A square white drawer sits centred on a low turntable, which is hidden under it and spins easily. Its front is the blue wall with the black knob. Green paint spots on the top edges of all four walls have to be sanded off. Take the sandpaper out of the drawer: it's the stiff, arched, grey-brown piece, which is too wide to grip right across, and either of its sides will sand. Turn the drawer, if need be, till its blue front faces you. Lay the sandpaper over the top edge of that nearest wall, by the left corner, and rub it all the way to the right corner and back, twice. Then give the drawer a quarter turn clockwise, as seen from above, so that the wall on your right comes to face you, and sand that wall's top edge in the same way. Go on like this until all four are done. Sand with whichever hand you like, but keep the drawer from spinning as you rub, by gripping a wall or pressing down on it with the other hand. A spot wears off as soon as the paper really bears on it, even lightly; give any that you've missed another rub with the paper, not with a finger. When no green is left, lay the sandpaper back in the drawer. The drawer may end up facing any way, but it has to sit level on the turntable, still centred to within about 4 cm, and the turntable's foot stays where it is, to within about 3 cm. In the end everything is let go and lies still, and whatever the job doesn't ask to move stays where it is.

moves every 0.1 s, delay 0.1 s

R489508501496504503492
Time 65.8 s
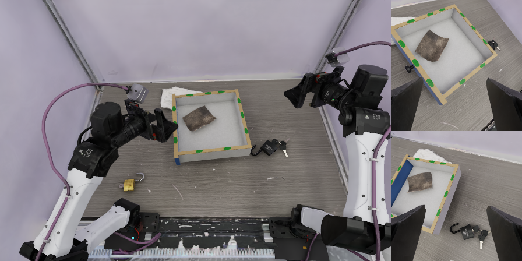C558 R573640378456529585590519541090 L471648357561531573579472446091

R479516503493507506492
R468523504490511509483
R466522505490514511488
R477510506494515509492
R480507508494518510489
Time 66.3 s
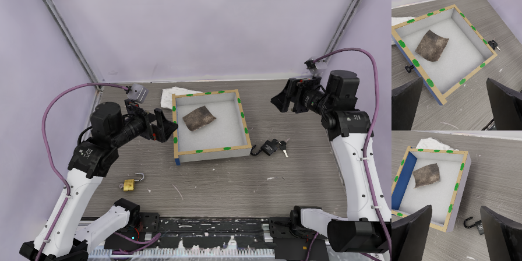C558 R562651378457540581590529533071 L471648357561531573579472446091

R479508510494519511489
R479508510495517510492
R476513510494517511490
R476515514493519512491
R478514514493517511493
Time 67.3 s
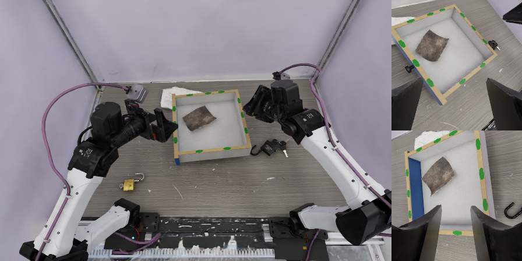C558 R540666379473555579587549496043 L471648357561531573579472446091

R475514512494517511500
R471514512493517512500
R471510513494518513500
R474505513495517512500
R470505513495517512495
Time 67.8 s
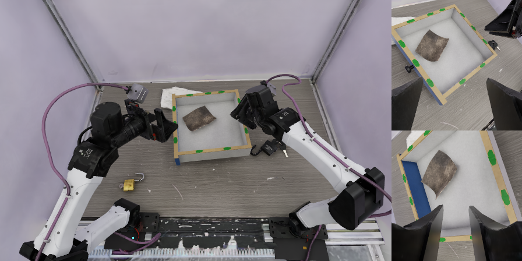C558 R529678380480564574581554475039 L471648357561531573579472446091

R469505512494518513495
R474503511495516512500
R471508510493516512500
R471511510492517512500
R473507509493516510500
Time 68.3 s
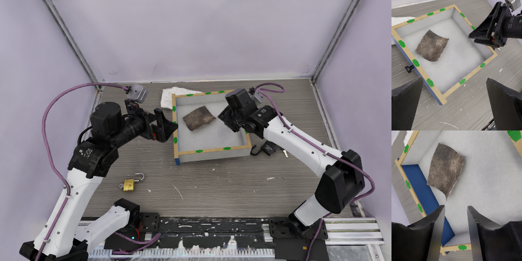C558 R517685382483570569569558457034 L471648357561531573579472446091

R470511508492516511500
R469513508491517511500
R473510509493515510500
R475515510494514508500
R481516510495512507500
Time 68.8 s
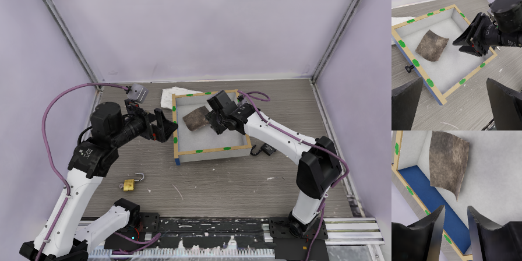C558 R505694384485577562555558441034 L471648357561531573579472446091

R483514512496511506500
R486510511498509506500
R488506511500506505500
R490503511502504504500
R491502511503502504500
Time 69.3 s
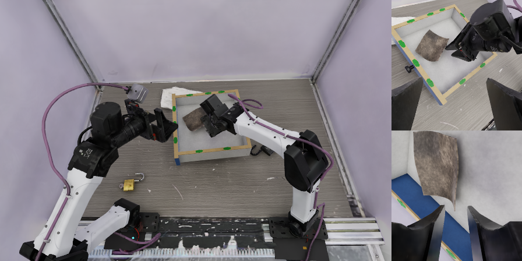C558 R502702386488581558547556432034 L471648357561531573579472446091

R492504511503502503500
R493505510502502502500
R495507509
R496509508
R497508508
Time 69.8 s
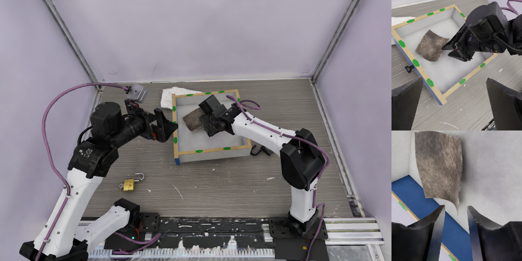C558 R500704388487580559546557432034 L471648357561531573579472446091

R497504507
R498502506
R498502504
R499503504
R499503503
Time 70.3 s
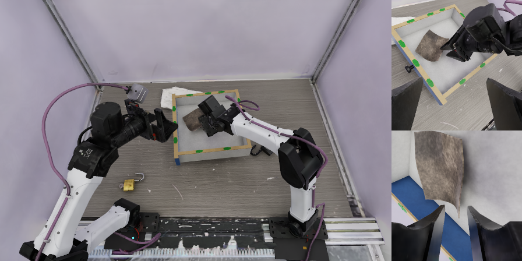C558 R499705389487580559545558432034 L471648357561531573579472446091

R499503504
R499503503
R500501502
hold
R500498501
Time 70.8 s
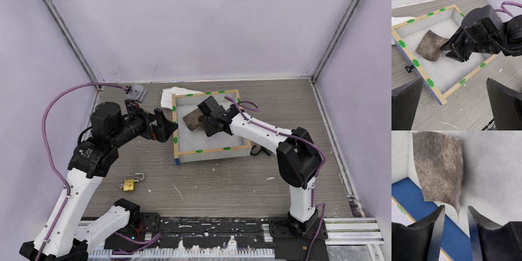C558 R499706389487580559545558432034 L471648357561531573579472446091

R501498501
R501498501
R501498501
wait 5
R499501501
R498504502501500501500
R498505503
R497508504502500502500
R498512503
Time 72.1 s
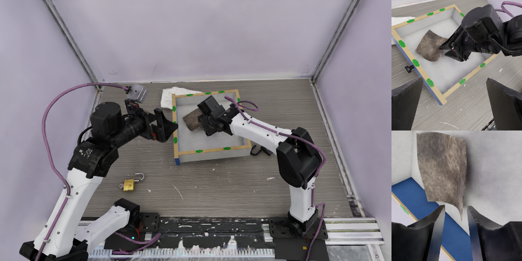C558 R498706390486578561544560433034 L471648357561531573579472446091

R498514501
R498514502501500500500
R497514503
R498515502501500500500
R498515502
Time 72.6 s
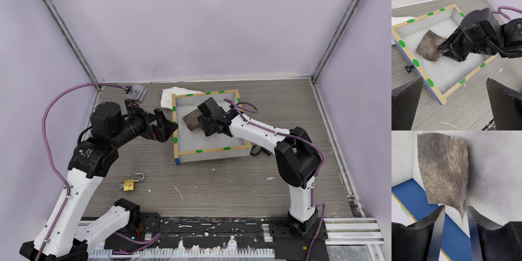C558 R497708391485577562542562434034 L471648357561531573579472446091

R498516502501500501500
R499514502
R499515501
R499515501
R499515500
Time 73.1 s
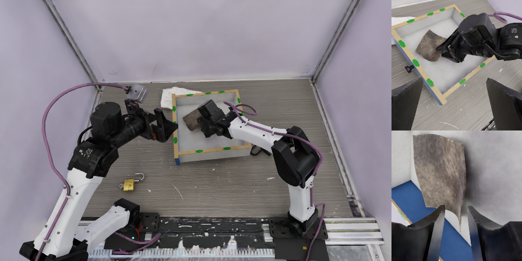C558 R497710392485576564542563435034 L471648357561531573579472446091

R500516499
R501517498
R501516499
R501516499
R501519498
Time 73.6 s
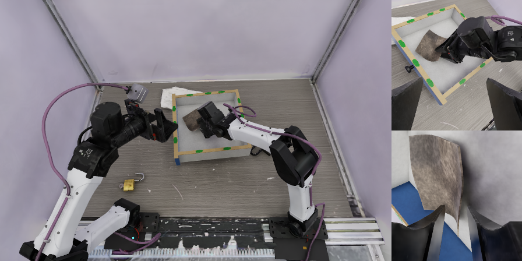C558 R496712393484575564541564435034 L471648357561531573579472446091

R502521497
R503524496498499498500
R504526495497499497500
R500500500500500500500
R500500500500500500500
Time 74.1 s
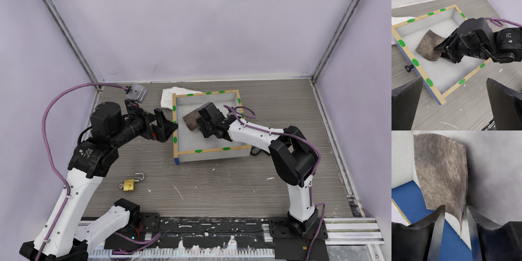C558 R495712394482572567539567437034 L471648357561531573579472446091

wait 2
R502506497498500498500
R503510495497500497500
R502511497496500496500
R502512499495501495500
R501512502495501495500
R500513504495501495500
R499513504495500496500
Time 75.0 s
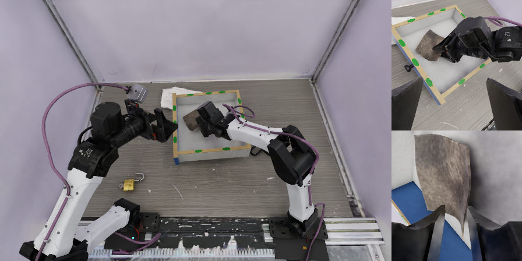C558 R495712395483573566539567436034 L471648357561531573579472446091

R499514504496500496500
R500514501496500496500
R501514499496500497500
R503514497496499497500
R503514497496499497500
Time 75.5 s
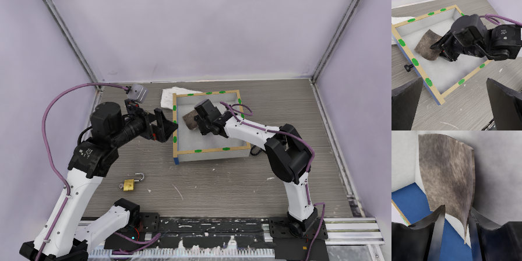C558 R493712397484573566539566436033 L471648357561531573579472446091

R503514497496499496466
R503514497496499497466
R502511497496499497479
R503508496497499497500
R503508496497499497500
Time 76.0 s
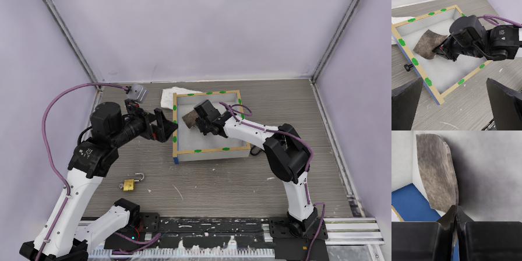C558 R493714397485574566539565435003 L471648357561531573579472446091

R503508496497499497500
R503505497497499498498
R502501497497499497498
R502494498497499498498 L499508509496497503500
R501488499497499498498 L499516519493493505500
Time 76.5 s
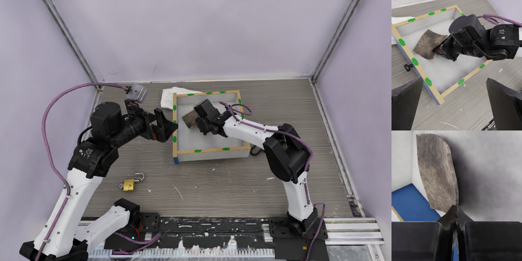C558 R493713397485575565540565435003 L471648357561531573579472446091

R504475495498496498498 L498524530488489509500
R507461492499494498498 L496528537486486511500
R505461492501493500498 L495518529490488509500
R508452486502489501498 L493514525492488508500
R511442479503485501498 L492507521494488507500
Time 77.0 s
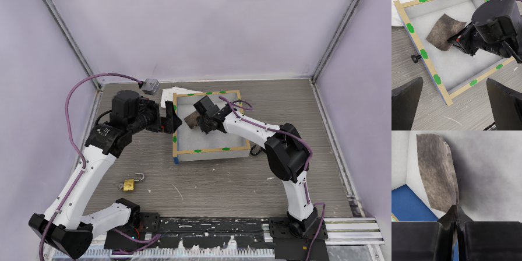C558 R496712395489579560546558432003 L471661368549551571587474459091

R513437476504482502498 L494504524495489506500
R516436472504480501498 L495513529492488508500
R518444468503478500498 L494519529490487509500
R518457466501479498498 L494516527491488508500
R520464463500477497498 L494518528491487509500
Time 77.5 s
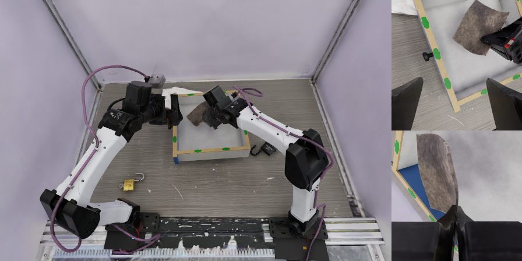C558 R502695389480578559557558443003 L470668377534563569594478473091

R521466460499476497498 L493520529491486509500
R518470464500478498498 L494515525493488508500
R518470463500477499498 L494519527492487509500
R518472462501476499498 L493520527491487510500
R516477465501478499498 L494515525492488509500
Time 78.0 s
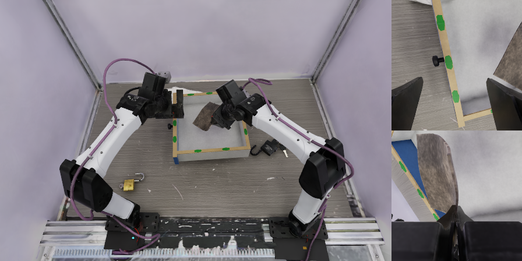C558 R509686380472581552572553456003 L469679387518575563598486488091

R518480463501478499498 L493521526491488509500
R518482462501477499498 L491525524490487510500
R517486465501478499498 L491520523492488509500
R517487465501478499498 L492524518493490508500
R515488467502479500498 L492524510495492507500
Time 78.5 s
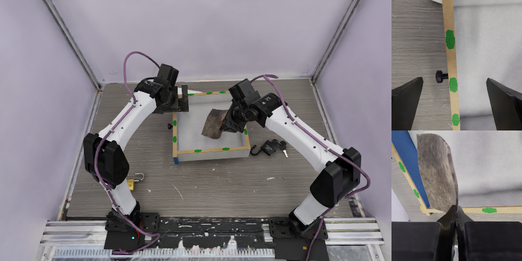C558 R517683370467584544583548471003 L470690398504584554600495501091

R514489468502480500498 L491521507497493505500
R511489472502483501498 L492516507499494504500
R508488477502485502498 L493516506500496503500
R506490480502487503498 L494517505500497503500
R505491482502489503498 L494517504501497503500
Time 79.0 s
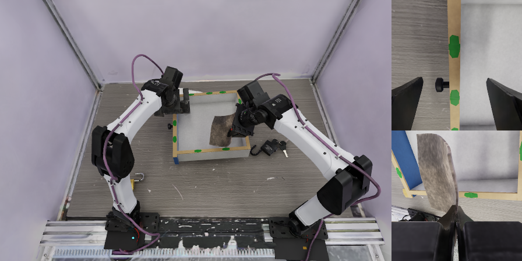C558 R523682363463585537588544485003 L469697399499587550600499505091

R504491483502491503498 L494515505501497503500
R502489484502492504498 L494513505502497502500
R502488485502492504498 L495511506502497502500
R502489486502492504498 L495511505502498502500
R502489487502493504498 L495510505502498502500
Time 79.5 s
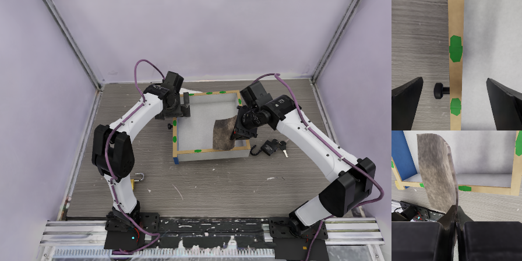C558 R525682360462586533590543491003 L469702399498587549600499506091

R501489488503494505498 L495508505501498502500
R499489490503495505498 L495504505501498502500
R499489491503496505498 L495502505501498502500
R498489492503496505498 L494501504501498502500
R497489493503497506498 L494502504501498502500
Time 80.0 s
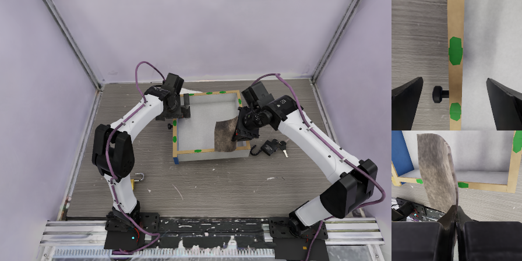C558 R526682358462587532591542494003 L469704399498587550600499506091

R497490494503497505498 L494501504501498502500
R497492497502498504498 L495502504501498502500
R497496501502499502498 L495502503
R497500503 L496501502
R498501504 L498500501
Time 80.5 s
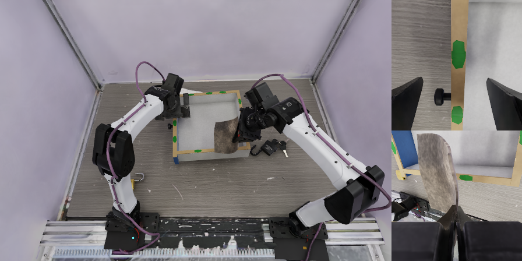C558 R526679356457584532589546497003 L468704400496586550600501507091

R499501503
R499502502
R500502501
R500502501
R500503501
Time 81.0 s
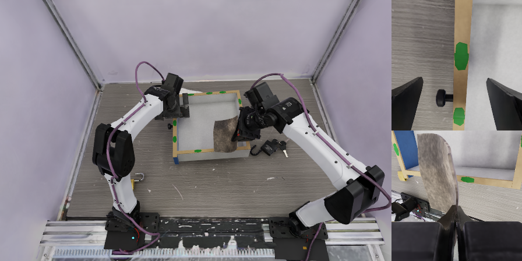C558 R525679357457584533588547498003 L467705400495586550600501508091

R500503501
R500503500
R500502500
R500502501
R500502501
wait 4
L500499499500500500460
L500499499500500500460
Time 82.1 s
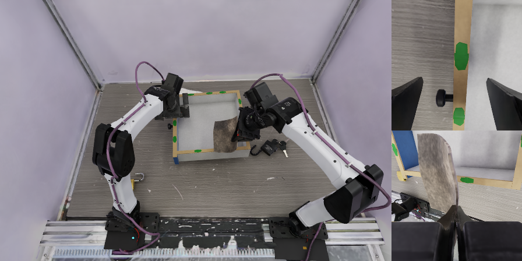C558 R525680357457584533589546497003 L467705400495586550600501508085

L500499499500500500460
L500500499500500500460
L500499499500500500460
L500500499500500500468
L497500500500499501485
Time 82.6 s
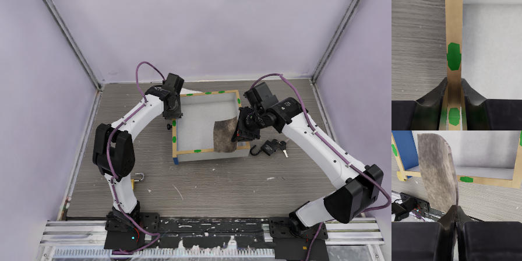C558 R525680357457584533589546497003 L468704400496586550600500507016

L497500500500499501485
L497500500500499501485
L496500495500492501490
L495500490500485501490
L494500483500477501490
L494500477500471500490
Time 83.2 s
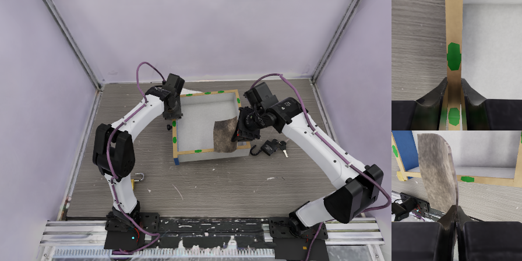C558 R525680357457584533589546497003 L468705399494586550599501511016

L495500472501467500490
L495500469501465500490
L497501467502464500490
L499500467503464501490
L502500467503464501490
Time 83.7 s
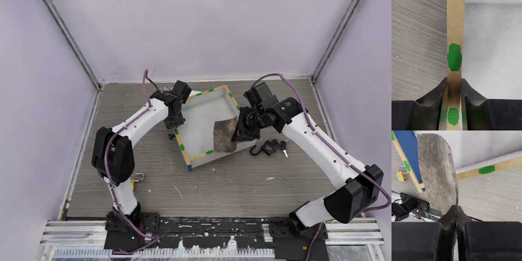C558 R525680357457584533589546497003 L467705388477587543591503541017

L504500467503464501490
L509500465503464501490
L513500463503464501490
L513500469503471502490
L512500475503478502490
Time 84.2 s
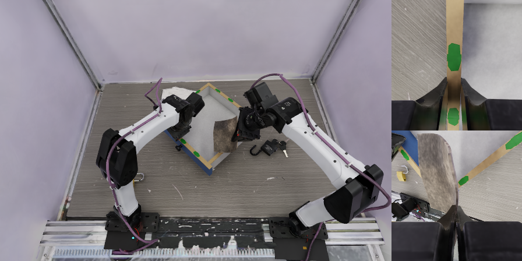C558 R525680357457584533589546497003 L471705374463587532570503572017

L507500486502486502490
L503500493501492502490
L501500498500495503540
L500500500500497503540
L500500500500498503536
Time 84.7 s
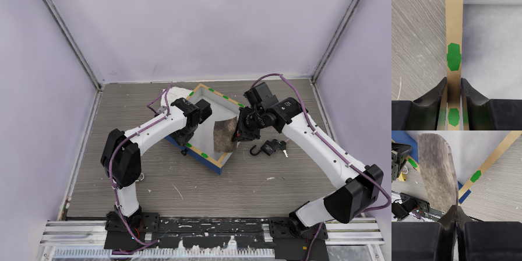C558 R525680357457584533589546497003 L474705370459586529558500581036

L499498498
L499497498
L498498498
L499499498
L500483498502501499517
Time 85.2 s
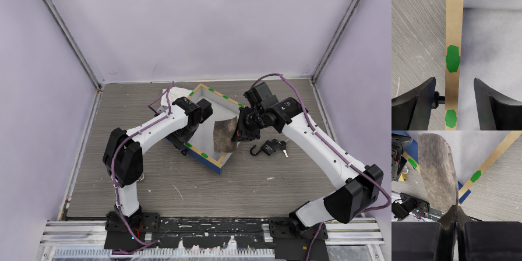C558 R525680357457584533589546497003 L474704370456585529556501583055

L501465499506501496517
L502451506509506494527
L501442512511511493516
L500451519509518494513
L500465524506524497500
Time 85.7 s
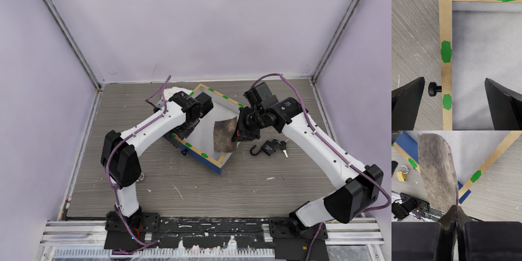C558 R525680357457584533589546497003 L476694372461585536561494579086

L499482529503527500500
L502490534502529501500
L507491537503531500500
L512492537502533498500
L514493538502533497500
